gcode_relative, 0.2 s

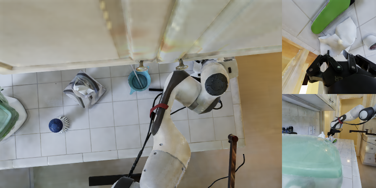R 747 -488 46, 36 -25 -90, 60 80 2, 60. Camera 559 -164 1058, 7 -1 -100, -7 -100 1

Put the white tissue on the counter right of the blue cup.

G91 G1 X0.0 Y0.0 Z0.0 A0.1 B-0.1 C0.2 S87.4
